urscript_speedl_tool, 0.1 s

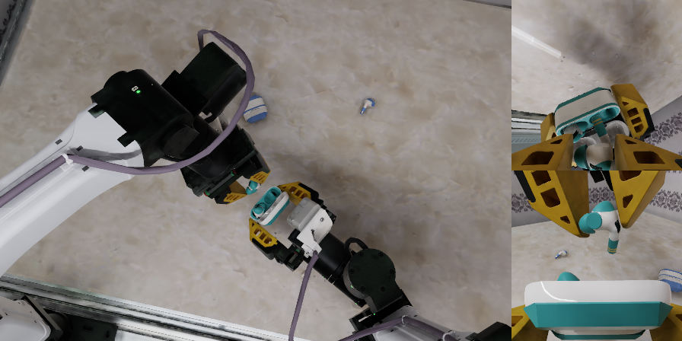R 16 660 107, -76 12 64, 65 0 76, 59. L -12 611 133, 49 85 -20, 78 -33 54, 22. Camera 779, -1 97 24, 100 1 0

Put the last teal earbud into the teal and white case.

speedl(in_tool([0.000, 0.000, 0.000, 0.00, 0.00, 0.00]), a=5) # right
rq_move(121) # right
speedl(in_tool([-0.012, 0.021, 0.020, 0.05, -0.03, -0.04]), a=5) # left
rq_move(204) # left
